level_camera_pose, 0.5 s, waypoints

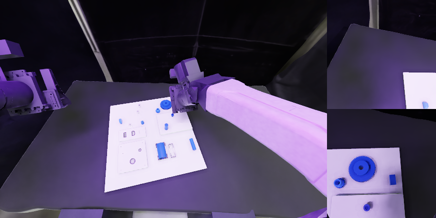R 77 417 287, -10 82 56, 98 0 17, 46. L -335 292 219, -14 66 73, 98 -1 21, 73. Camera 510, 0 82 57, 100 0 0
R519604322490582556598500517046 L416573305486566573598499521073

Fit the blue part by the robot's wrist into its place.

R522608330488580559598499520047 L416573305486566573598498521073
